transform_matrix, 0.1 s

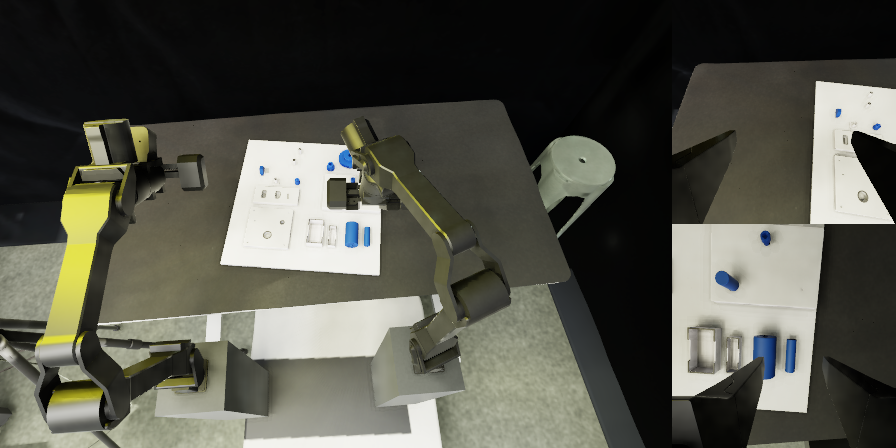R 310 -154 135, 23 -1 -97, -8 -100 -1, 43. L 352 246 265, 75 -1 -66, -2 -100 -1, 86. Camera -115 -49 865, 47 -3 -88, -8 -100 0
right matrix: 0.970 -0.078 0.229 0.310 -0.078 -0.997 -0.008 -0.154 0.229 -0.010 -0.973 0.135; gripper: 0.043
left matrix: 0.660 -0.022 0.751 0.352 -0.019 -1.000 -0.013 0.246 0.751 -0.006 -0.660 0.265; gripper: 0.086

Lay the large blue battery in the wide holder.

right matrix: 0.977 -0.086 0.195 0.308 -0.086 -0.996 -0.007 -0.148 0.195 -0.010 -0.981 0.127; gripper: 0.044
